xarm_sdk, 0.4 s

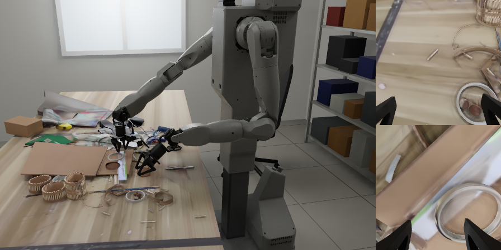R 642 -189 68, 0 0 -100, 78 63 0, 55. L 593 305 175, 77 11 -63, 0 -98 -18, 89. Base. Camera 714 1691 890, -23 -91 -34, -97 24 0
right.set_servo_cartesian([642.1, -188.7, 67.5, -180.0, 0.3, 129.1])
right.set_gripper_position(522)
left.set_servo_cartesian([592.7, 304.5, 174.7, -164.3, -49.0, -12.1])
left.set_gripper_position(840)
base.move(0.0, 0.0, 0.0)

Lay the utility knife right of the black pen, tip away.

right.set_servo_cartesian([606.4, -200.3, 100.7, -180.9, 0.1, 133.8])
right.set_gripper_position(534)
left.set_servo_cartesian([592.7, 304.5, 174.6, -164.4, -48.9, -12.1])
